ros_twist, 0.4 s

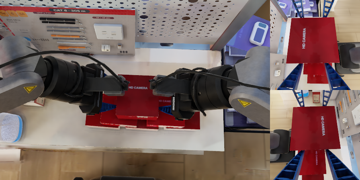R 325 -75 263, 1 55 -83, 100 -1 0, 51. L 326 52 260, 0 -61 -79, -100 0 1, 51. Camera 198 -8 994, 19 1 -98, 4 -100 0

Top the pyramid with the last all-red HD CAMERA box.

right_twist: {linear: {x: -0.023, y: -0.024, z: -0.004}, angular: {x: -0.01, y: 0.00, z: 0.01}}
right_gripper: {position: 0.050}
left_twist: {linear: {x: -0.024, y: -0.024, z: -0.004}, angular: {x: -0.03, y: 0.00, z: 0.02}}
left_gripper: {position: 0.050}
